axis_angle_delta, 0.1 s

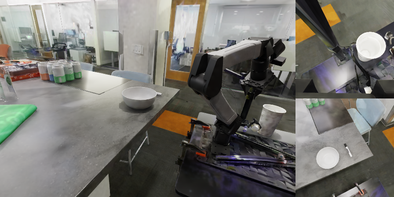R -85 -142 100, -25 -58 -78, -85 51 -11, 36. Camera 96 643 345, 36 -84 -40, -91 -41 5

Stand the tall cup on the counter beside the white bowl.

position: -6.3 -0.2 0.7; rotation: 0.01 -0.02 -1.00 13.9; gripper: 3.6
